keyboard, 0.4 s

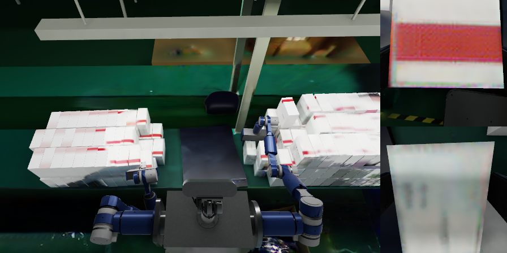R 367 1334 774, 1 99 11, 100 0 -8, 86. L -268 1210 538, -6 86 50, 99 0 12, 86. Camera 1449, -2 82 57, 100 2 0

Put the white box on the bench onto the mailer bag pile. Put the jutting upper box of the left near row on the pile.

R> f4 s2 x69 L> a1 f1 x68
